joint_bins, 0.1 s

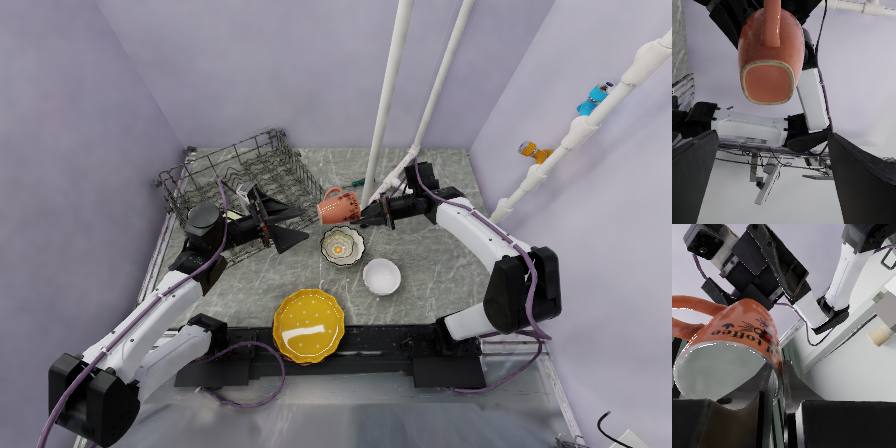R joints 16 86 62 -31 -73 88, 238 -55 278, -11 97 -23, -76 -23 -61, 6. L joints -20 52 32 17 45 -95, 210 72 308, 42 -91 -3, 12 3 99, 83. Camera -123 6 855, 52 -2 -86, -1 -100 2

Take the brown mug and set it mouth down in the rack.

128 127 128 129 129 130 0 128 128 128 128 128 128 233
